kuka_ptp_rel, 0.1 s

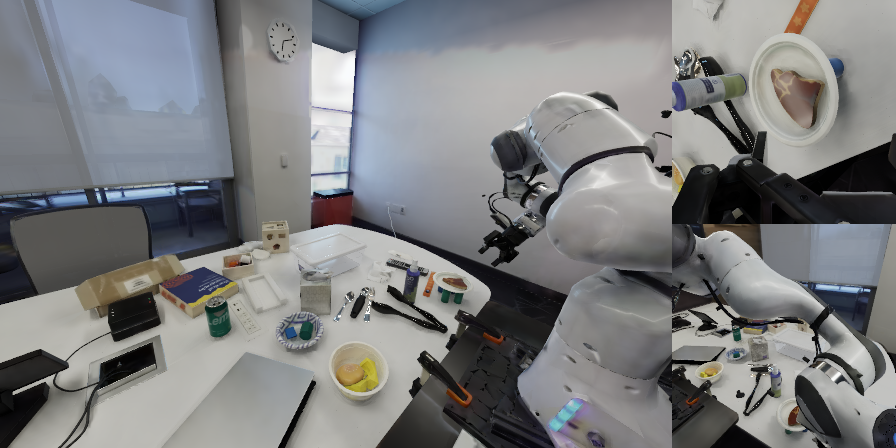R joints -46 58 -39 -88 62 94 112, 273 -530 175, 42 48 -77, -49 -60 -64, 87. Camera 85 490 611, 68 -65 -34, -68 -73 4

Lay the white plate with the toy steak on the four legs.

PTP_REL {A1 0.01, A2 -0.06, A3 0.04, A4 -0.06, A5 -0.10, A6 0.13, A7 -0.13}
GRIP(87.8)
